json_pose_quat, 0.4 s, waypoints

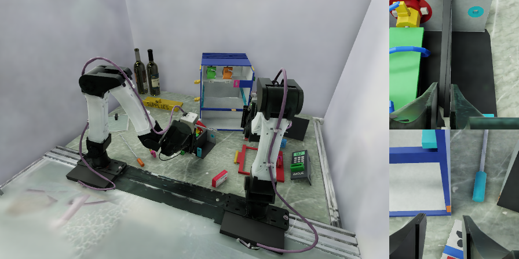R 414 -208 98, 94 26 -22, 26 -96 -2, 26. L 218 -15 67, 95 -20 -25, -20 -98 1, 8. Camera -447 -266 627, 77 29 -58, 35 -94 0
{"right": {"position": [0.414, -0.208, 0.098], "rotation": [0.092, -0.773, -0.097, -0.620], "gripper": 0.026}, "left": {"position": [0.218, -0.015, 0.067], "rotation": [0.066, 0.787, -0.079, 0.608], "gripper": 0.008}}

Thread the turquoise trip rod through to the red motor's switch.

{"right": {"position": [0.417, -0.211, 0.093], "rotation": [0.089, -0.760, -0.106, -0.635], "gripper": 0.027}, "left": {"position": [0.217, -0.013, 0.065], "rotation": [0.065, 0.791, -0.084, 0.603], "gripper": 0.000}}
